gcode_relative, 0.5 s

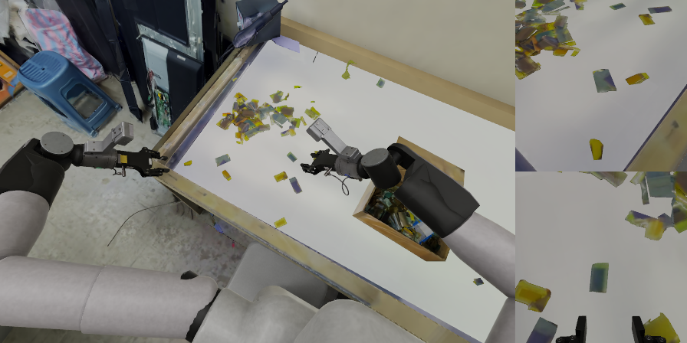R 453 159 49, 16 55 -82, 96 -27 0, 42. L 217 556 51, 49 -52 -70, -73 -68 0, 37. Camera 108 162 747, 31 17 -94, 49 -87 1

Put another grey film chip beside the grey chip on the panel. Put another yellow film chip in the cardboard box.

T1 G91 G1 X1.5 Y7.0 Z-2.3 A0.2 B0.0 C0.3 S42.1
T2 G91 G1 X-2.8 Y8.9 Z-0.6 A-0.1 B-0.1 C1.3 S37.8
